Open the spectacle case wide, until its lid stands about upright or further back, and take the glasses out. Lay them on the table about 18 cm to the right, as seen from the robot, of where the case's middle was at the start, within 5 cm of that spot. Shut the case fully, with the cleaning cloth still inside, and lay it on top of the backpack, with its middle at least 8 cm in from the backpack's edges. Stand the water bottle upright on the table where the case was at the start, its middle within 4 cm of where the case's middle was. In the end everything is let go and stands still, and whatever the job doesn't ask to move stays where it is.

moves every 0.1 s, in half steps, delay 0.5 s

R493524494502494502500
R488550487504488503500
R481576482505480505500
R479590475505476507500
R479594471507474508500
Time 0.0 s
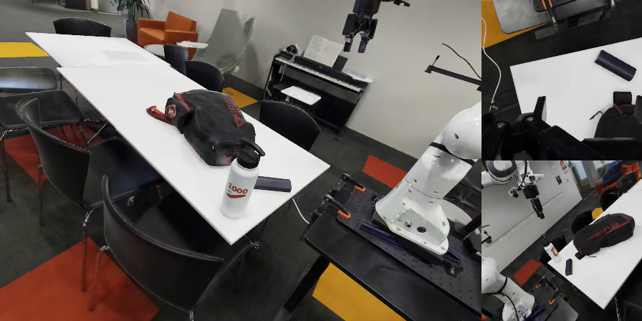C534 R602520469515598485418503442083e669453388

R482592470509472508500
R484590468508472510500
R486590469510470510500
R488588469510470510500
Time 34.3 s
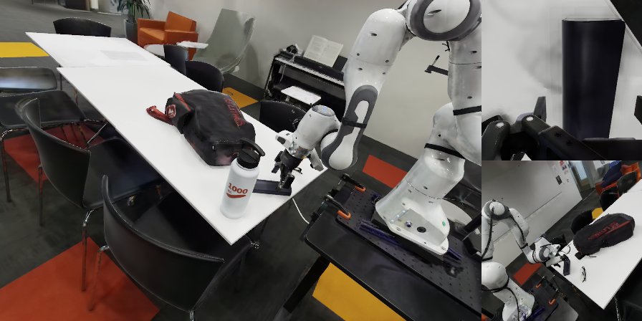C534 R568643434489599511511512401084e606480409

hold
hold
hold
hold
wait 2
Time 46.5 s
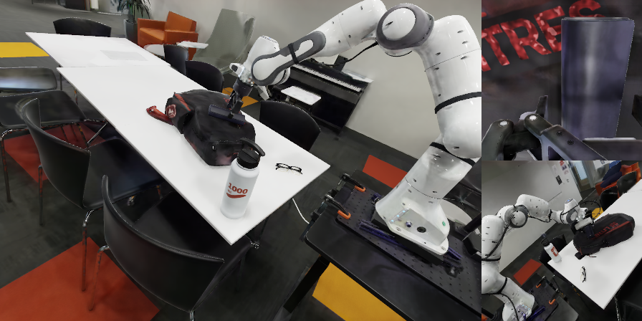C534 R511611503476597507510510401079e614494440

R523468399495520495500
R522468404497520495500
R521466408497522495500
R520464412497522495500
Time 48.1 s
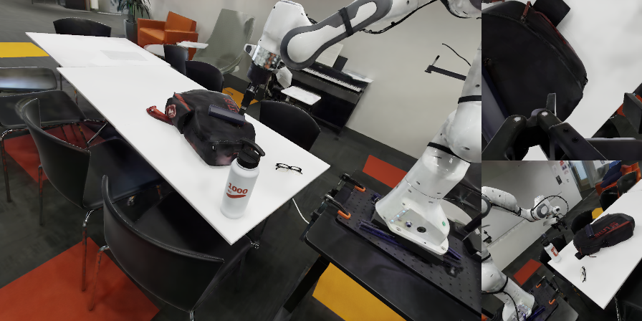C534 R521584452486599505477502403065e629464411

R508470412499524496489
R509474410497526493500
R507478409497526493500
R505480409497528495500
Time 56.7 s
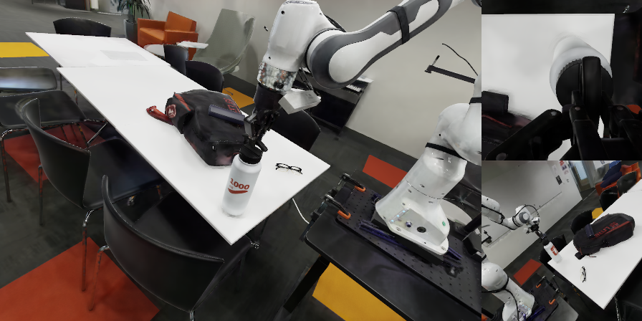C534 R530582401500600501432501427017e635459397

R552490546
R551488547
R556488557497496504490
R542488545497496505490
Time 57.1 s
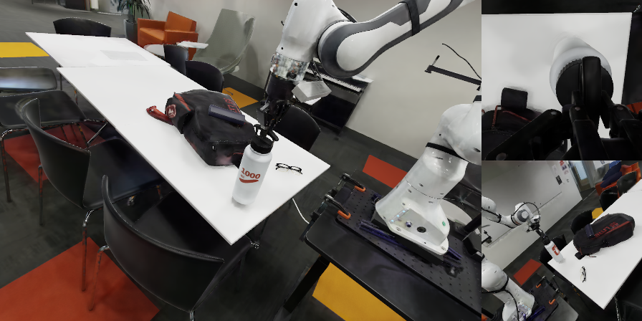C534 R539579411501600501431501427017e643456395

R543488550499496506490
R544490552499496506490
R551490560499496506490
R535490548499496506490
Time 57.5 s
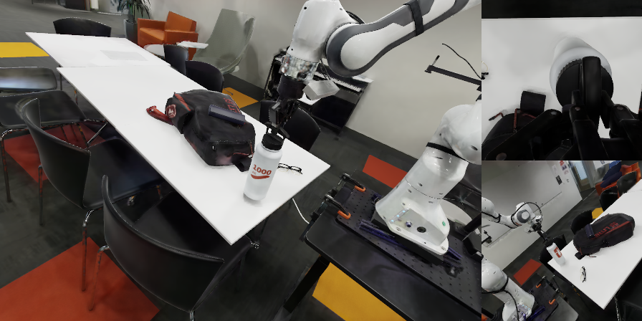C534 R548579419502600501431502427017e648455394

R535496548498496508490
R531500545498496508490
R530504543498496508490
R521500535499496506490
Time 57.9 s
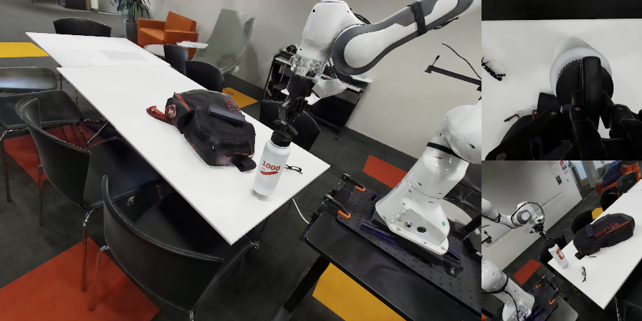C534 R557579427503600501431503427017e653454393

R511508527499496506490
R500512518501496506490
R497516516501496506490
R493512513499496506490
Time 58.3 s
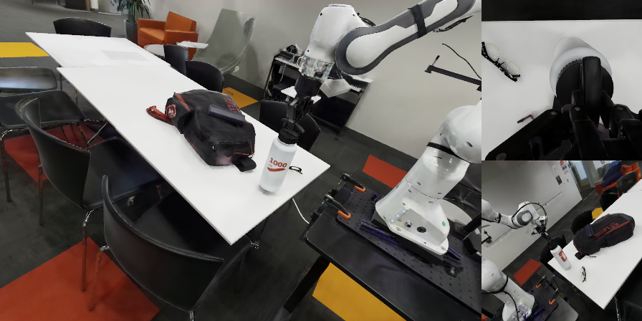C534 R564580434503600500431502427017e657454392

R489512512499496504490
R485514511499496504490
R483516511499496504490
R483520513499496504490
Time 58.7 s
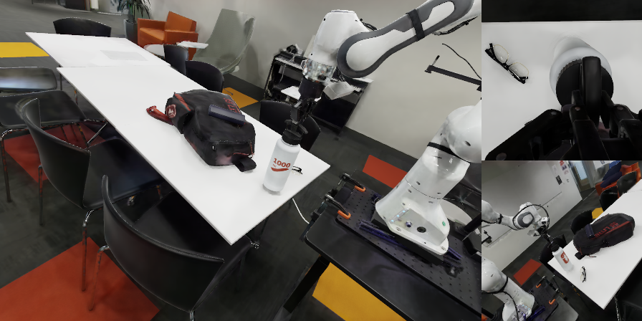C534 R568582438502600500431502427017e657453393

R483522513499496504490
R481518512499496504490
R481512512499496504490
R481506512501496504490
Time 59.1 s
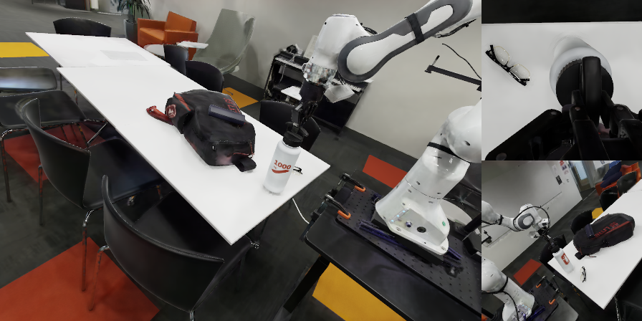C534 R570584438502600500431502427017e657454393

R481502512501496504490
R481502510501496504490
R481502510
R484502509
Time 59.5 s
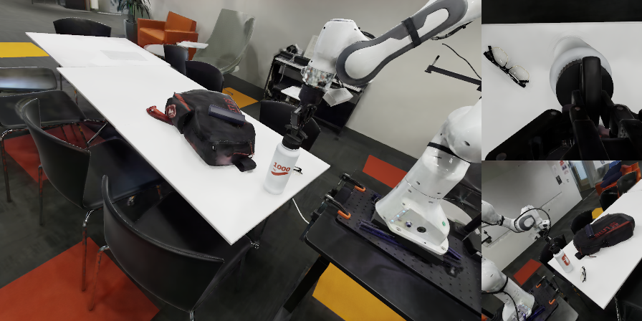C534 R570587438502600500431501428017e656454394

R488502508
R491502506
R493502505
R493502503
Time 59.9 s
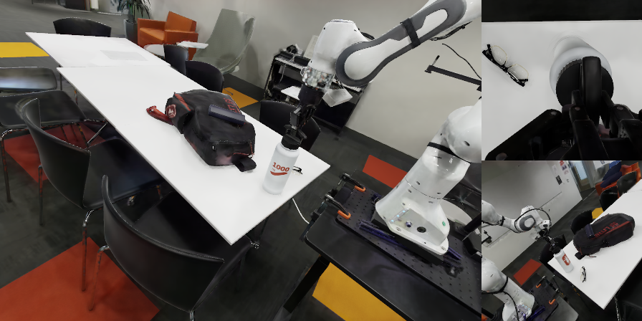C534 R569587439501600500431501427018e656454394

hold
hold
hold
hold
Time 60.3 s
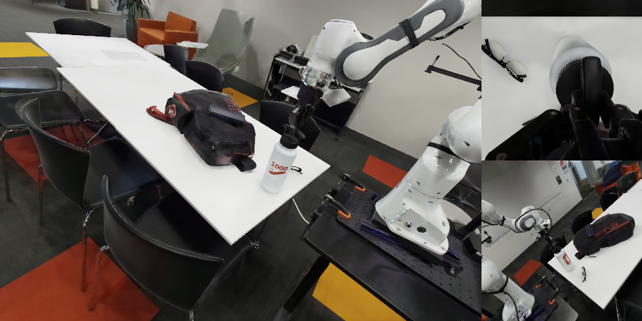C534 R568587439500600501432500426017e655454395

R502502498
R502502498
R502502498
R502502498
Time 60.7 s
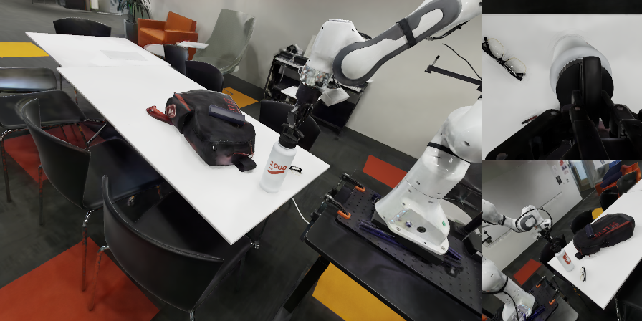C534 R567587440500600501432500426017e654454395

R502502498
R502502498
R502502498
R502502498
R502502498
R502502498
R502502498
R502502498498500500535
R502502498498500500535
R502502498498500500535
R503502496498500500526
R503500496498500500517
R503500496498500500508
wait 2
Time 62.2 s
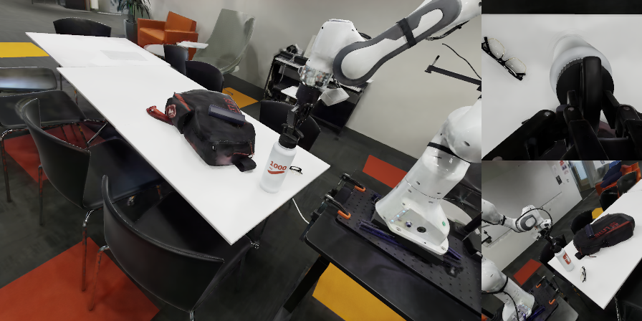C534 R567587440500600501432500426031e654454395

hold
hold
hold
hold
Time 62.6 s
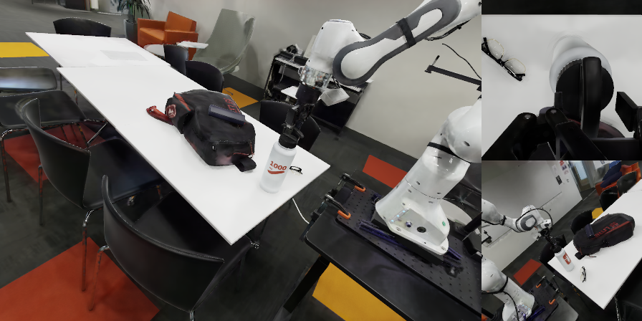C534 R567587440500600500432500426053e654454395

hold
R502480498
R500460500
R500426500
R498396502
R498394502
R500404500
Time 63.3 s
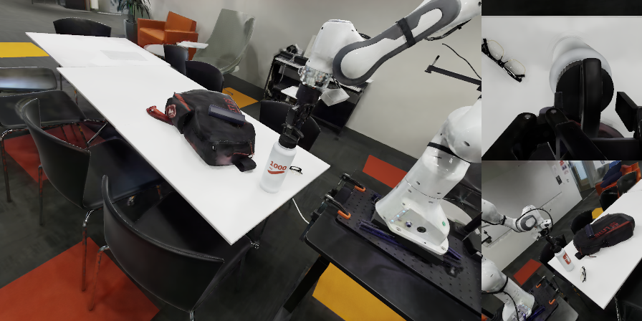C534 R567587440500600499432500426053e654454395

R502436498
R502464498
R502484500
R500492500
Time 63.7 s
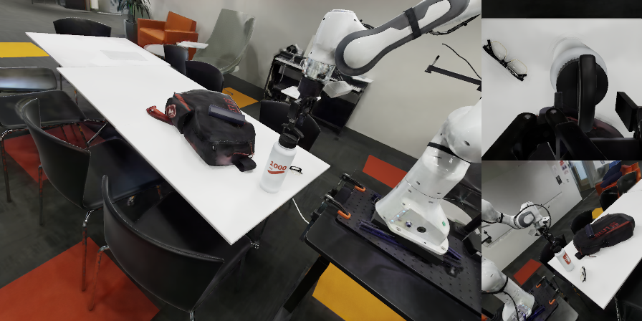C534 R567580440501600499432500426053e658454393

R500494500
R500494500
R500494500
R500496500
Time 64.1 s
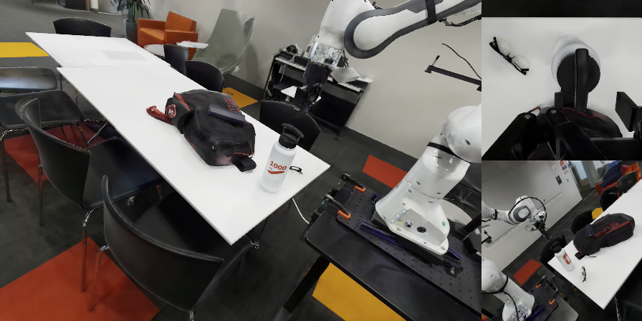C534 R567571440500600499432499426053e663453389

hold
hold
hold
hold
hold
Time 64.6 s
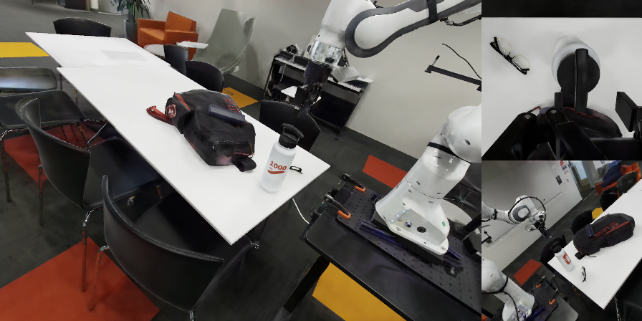C534 R568570440500600499432500426053e663453389

hold
hold
hold
hold
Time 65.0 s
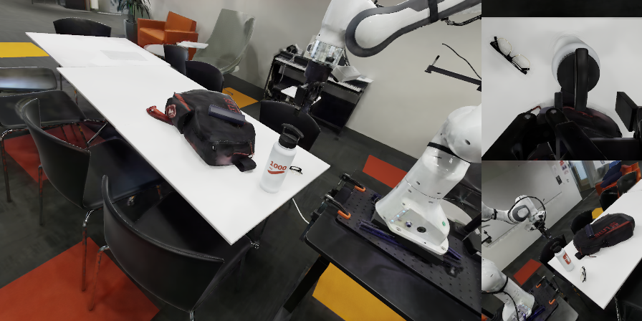C534 R568570440500600499432500426053e664453388

hold
hold
hold
hold
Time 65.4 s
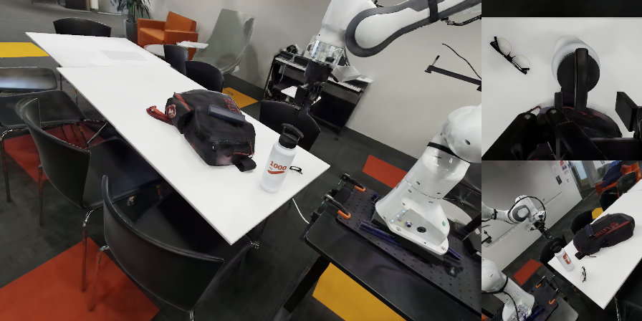C534 R568570440500600499432500426053e664453388

hold
hold
hold
hold
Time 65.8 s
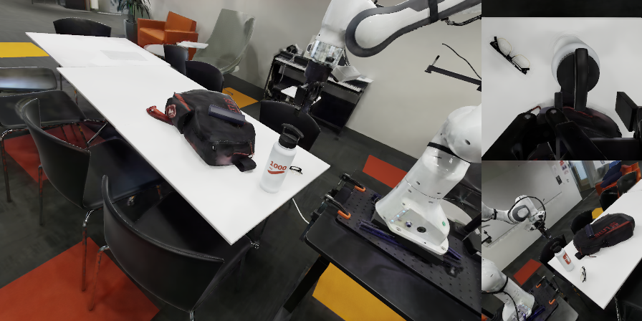C534 R568570440500600500432500426053e664453388

done
